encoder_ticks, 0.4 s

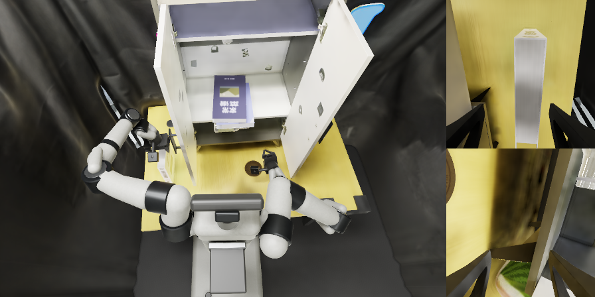R joints 11 67 -33 -123 -52 26 2, 423 -225 126, 88 16 -46, 43 19 88, 56. L joints -65 66 -63 -88 -44 -73 -44, 374 291 297, -8 -8 -99, -2 100 -8, 62. Camera -176 11 1321, 48 -1 -88, -3 -100 -1
2168,2810,1671,652,1457,2343,2070,56,1306,2796,1329,1047,1543,1217,1542,62

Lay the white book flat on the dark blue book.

2168,2810,1671,652,1457,2343,2070,56,1291,2745,1322,1114,1559,1192,1490,62
